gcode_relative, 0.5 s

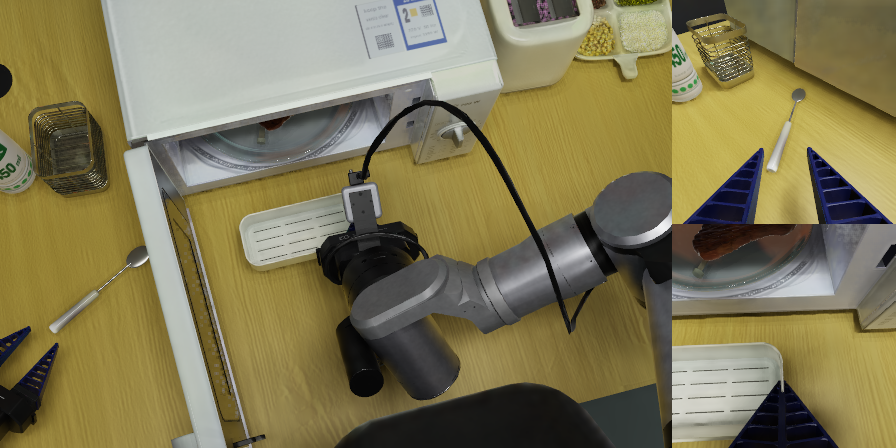R 414 -67 62, 71 -2 -71, -3 -100 -1, 2. L 360 363 75, 66 -64 -39, -70 -72 0, 41. Camera 144 34 1124, 25 -7 -97, -25 -97 0

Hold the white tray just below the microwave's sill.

T1 G91 G1 X0.3 Y-0.2 Z0.0 A0.0 B0.0 C0.0 S0.0
T2 G91 G1 X7.1 Y2.7 Z-4.2 A0.1 B0.1 C-0.1 S39.7
